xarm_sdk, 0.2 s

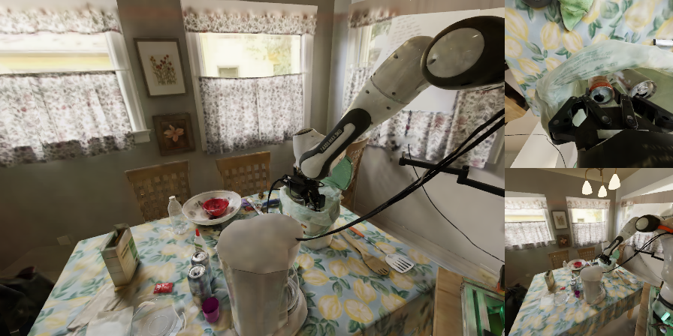R 559 -235 170, -7 -16 -98, 93 -38 0, 57. Camera 226 477 663, 64 -68 -36, -75 -66 -7
arm.set_servo_cartesian([558.8, -234.9, 169.9, 180.0, 10.1, 67.9])
arm.set_gripper_position(547)

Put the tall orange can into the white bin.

arm.set_servo_cartesian([555.5, -233.9, 172.7, 180.0, 10.2, 68.0])
arm.set_gripper_position(551)
